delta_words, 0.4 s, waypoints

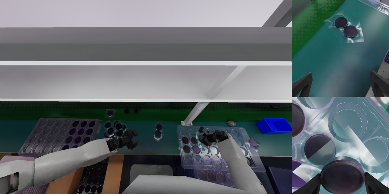R 486 942 204, -20 96 19, 71 1 70, 63. L -79 818 188, 60 70 40, 56 0 -83, 84. Base. Camera 1012, 0 83 56, 100 1 0

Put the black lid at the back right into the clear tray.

R right 13 down 7 near 7 cw 1 close 12 L right 0 tipaway 0 open 1 B500500500
